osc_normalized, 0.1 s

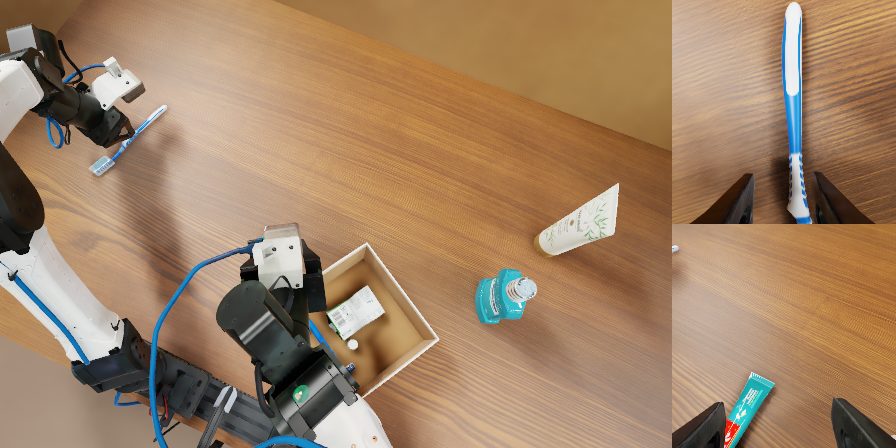R 245 106 174, 71 44 -56, 54 -84 1, 53. L 354 519 34, 29 -5 -95, -27 -96 -3, 30. Camera 146 -21 778, 26 12 -96, 42 -91 0

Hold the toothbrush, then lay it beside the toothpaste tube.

[0.000, 0.000, 0.000, 0.000, 0.000, 0.000, -0.11, -0.001, -0.003, -0.007, 0.002, 0.005, 0.000, 0.60]
